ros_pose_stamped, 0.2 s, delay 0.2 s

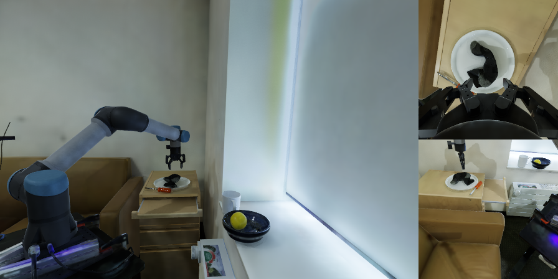R 804 211 132, 0 0 -100, 89 -45 0, 76. Camera -216 -844 527, 80 59 -13, 60 -80 1
pose: {position: {x: 0.8040, y: 0.2110, z: 0.1318}, orientation: {x: 0.852, y: 0.524, z: 0.001, w: 0.001}}
gripper: {position: 0.0756}

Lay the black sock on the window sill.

pose: {position: {x: 0.8186, y: 0.2236, z: 0.1320}, orientation: {x: 0.842, y: 0.539, z: -0.004, w: 0.001}}
gripper: {position: 0.0758}
